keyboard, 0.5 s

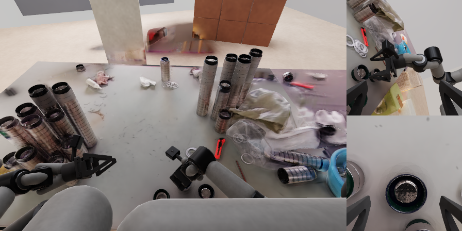R 38 682 313, -21 95 21, 69 -1 73, 83. L -207 504 283, 94 3 34, 18 -89 -42, 88. Base. Camera 771, 0 72 69, 100 0 0

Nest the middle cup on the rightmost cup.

R> d6 f13 w1 e1 L> f1 s1
